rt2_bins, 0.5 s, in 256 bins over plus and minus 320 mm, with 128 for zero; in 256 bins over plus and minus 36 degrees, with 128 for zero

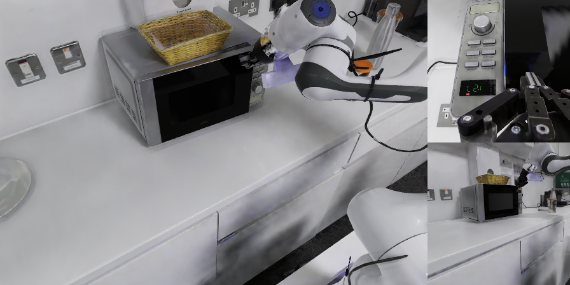R 601 -90 221, 68 -7 -73, 11 99 1, 0. Camera -54 444 741, 59 -38 -71, -53 -85 0

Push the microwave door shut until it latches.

0 134 128 127 128 128 128 255
